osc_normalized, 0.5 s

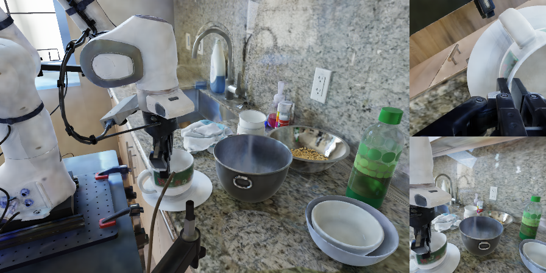R 285 -141 262, 0 0 -100, 49 87 0, 10. Camera 160 -680 631, 35 82 -45, 92 -39 0

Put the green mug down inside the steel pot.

[0.011, -0.008, 0.004, -0.003, -0.006, 0.005, 0.99]
